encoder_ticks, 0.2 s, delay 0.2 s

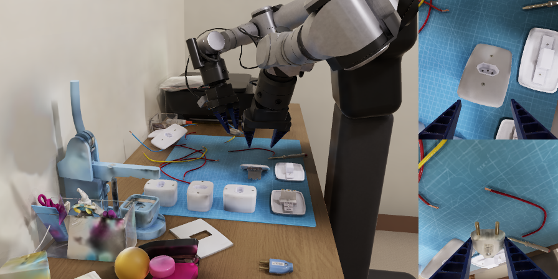R joints -67 -42 63 -76 -93 83 -8, 327 -96 89, -28 20 -94, -61 -79 1, 36. L joints -35 80 -59 -143 51 50 87, 227 129 123, 16 -45 -88, -96 -26 -4, 59. Camera 209 1135 481, 15 -93 -33, -99 -16 0
1289,1575,2761,1185,987,2987,1952,36,1655,2957,1377,420,2629,2616,3041,59

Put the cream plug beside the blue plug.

1284,1593,2733,1124,1010,2963,2144,0,1667,2887,1421,460,2583,2581,2954,60
